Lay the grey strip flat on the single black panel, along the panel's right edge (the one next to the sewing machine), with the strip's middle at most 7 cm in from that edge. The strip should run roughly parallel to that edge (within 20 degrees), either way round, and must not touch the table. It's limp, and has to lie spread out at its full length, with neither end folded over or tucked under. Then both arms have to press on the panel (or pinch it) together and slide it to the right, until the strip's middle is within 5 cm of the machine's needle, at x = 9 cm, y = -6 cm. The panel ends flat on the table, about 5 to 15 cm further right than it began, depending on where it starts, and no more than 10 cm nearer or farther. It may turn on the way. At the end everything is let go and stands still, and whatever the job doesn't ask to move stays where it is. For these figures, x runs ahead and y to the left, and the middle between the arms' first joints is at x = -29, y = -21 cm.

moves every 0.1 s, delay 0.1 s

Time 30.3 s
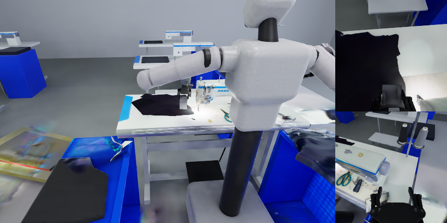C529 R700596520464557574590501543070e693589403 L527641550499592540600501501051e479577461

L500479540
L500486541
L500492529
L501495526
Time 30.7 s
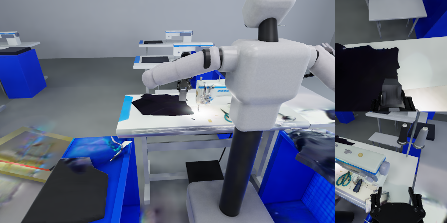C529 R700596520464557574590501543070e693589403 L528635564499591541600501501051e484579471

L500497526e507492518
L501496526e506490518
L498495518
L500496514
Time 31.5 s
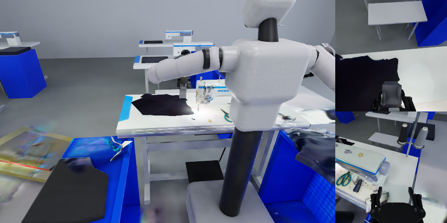C529 R700596520464557574590501543070e693589403 L529635577499591541600501501051e489577481

L499496509
L500497509
L500497508
L500497507
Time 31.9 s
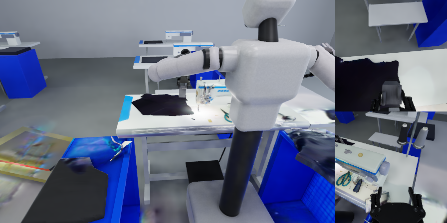C529 R700596520464557574590501543070e693589403 L528634580499591541600501502051e490575483

L499497505e498493502
L499497503e497493500
L497497502
L497497501
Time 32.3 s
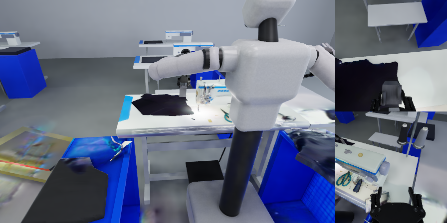C529 R700596520464557574590501543070e693589403 L529634581499591541600501501051e490574485

L498497501
L498497501
L499498501
L499498501
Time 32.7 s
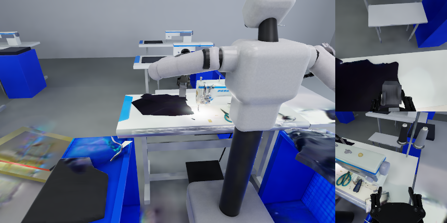C529 R700596520464557574590501543070e693589403 L528634581499591542600501502051e490574484

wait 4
L500506487
L500512475
L500516465
L501516463
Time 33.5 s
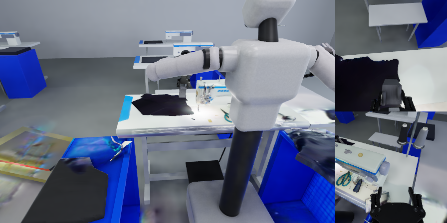C529 R700596520464557574590501543070e693589403 L528636576499590543600500502051e487574480

L501512472
L500514472
L500515468
L501516469
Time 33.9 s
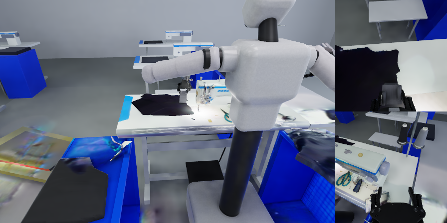C529 R700596520464557574590501543070e693589403 L528640564499590543600501502051e483574472

L502519471
L501523470
L501522472
L501522478
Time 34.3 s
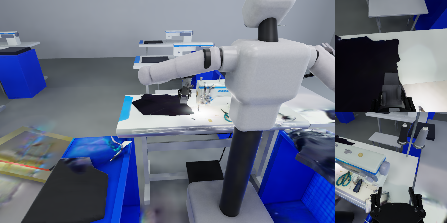C529 R700596520464557574590501543070e693589403 L528647554498590543600501502051e479574465

L501521485
L501521485
L501518486
L501515488
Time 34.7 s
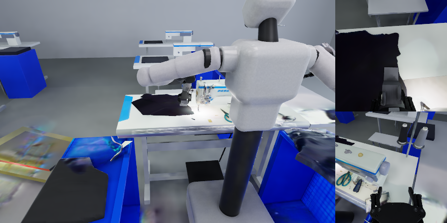C529 R700596520464557574590501543070e693589403 L529652550499590544600501502051e479575462

L500515490
L500511496
L501511496
L502510496
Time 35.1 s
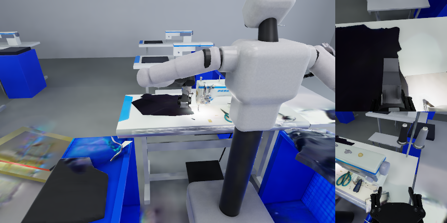C529 R700596520464557574590501543070e693589403 L528656547498590543600501502050e479575461

L502510497
L501510497
L501510496
L502507497e501505496
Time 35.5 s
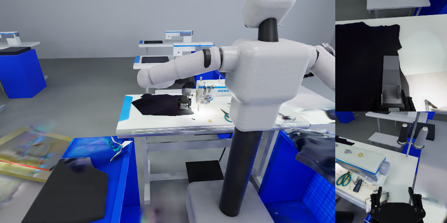C529 R700596520464557574590501543070e693589403 L528659546498590543600501502050e479576461

L502504497500501499515
L501502499500500499515
L500502498499500500512
hold
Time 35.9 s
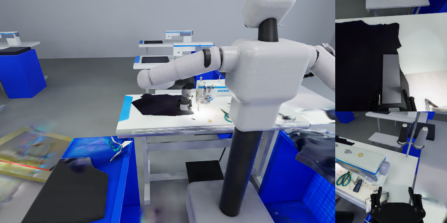C529 R700596520464557574590501543070e693589403 L529660546499591542600500501062e479577460

hold
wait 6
L500486501501502500500
L500472502501504500500
L494472518502506500460
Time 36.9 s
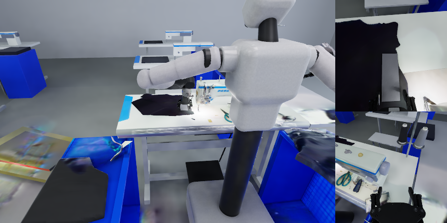C529 R700596520464557574590501543070e693589403 L529658545500591542600500499063e479576461

L490481531502508500460
L489488532502506500460
L490493533502505500466
L490498535501506500478
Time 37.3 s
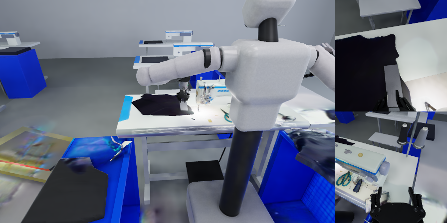C529 R700596520464557574590501543070e693589403 L526652555505590543599500489014e479574463

L489499536501506500493
L490501535501506499500
L490504535500506499500
L489504534500506500500
